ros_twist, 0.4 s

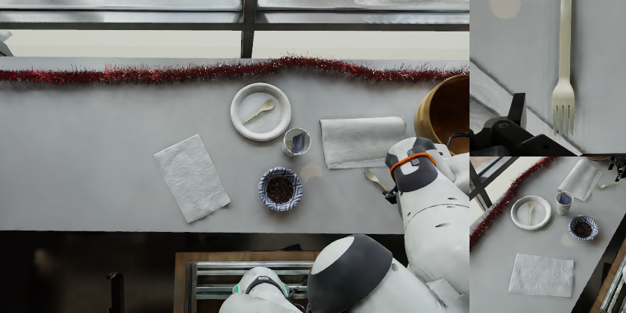R 333 -425 94, 1 1 -100, -73 69 0, 88. Camera 265 83 940, 19 0 -98, -1 -100 0

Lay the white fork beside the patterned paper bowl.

twist: {linear: {x: 0.001, y: -0.001, z: 0.000}, angular: {x: 0.00, y: 0.00, z: 0.00}}
gripper: {position: 0.087}
